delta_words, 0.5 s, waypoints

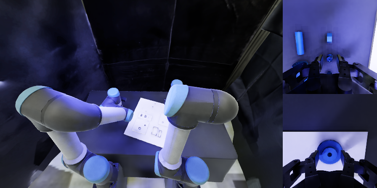R 231 891 608, 0 100 0, 94 0 -34, 46. L -204 904 553, 0 100 0, 94 0 -34, 30. Camera 932, -2 76 65, 100 2 0

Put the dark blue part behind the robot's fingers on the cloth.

R near 1 tipaway 0 close 41 L right 0
